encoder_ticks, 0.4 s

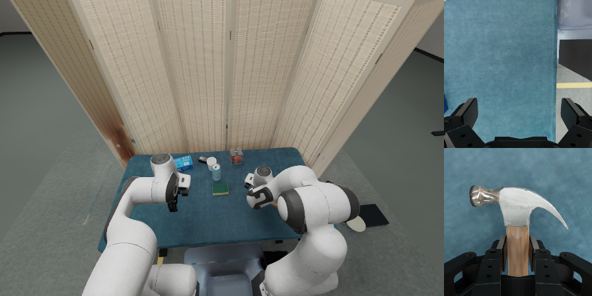R joints 4 10 -1 -148 -18 164 -81, 468 -217 72, 13 -8 -99, 83 -54 15, 22. L joints 0 -40 -1 -154 -1 113 46, 328 243 297, -2 0 -100, -100 2 2, 85. Camera -87 42 1128, 68 -3 -73, -4 -100 1
2096,2156,2038,360,1839,3914,1124,22,2045,1595,2036,294,2037,3335,2567,85

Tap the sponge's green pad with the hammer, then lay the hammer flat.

1970,2172,2101,379,2074,3799,826,0,2045,1595,2036,294,2037,3335,2567,85
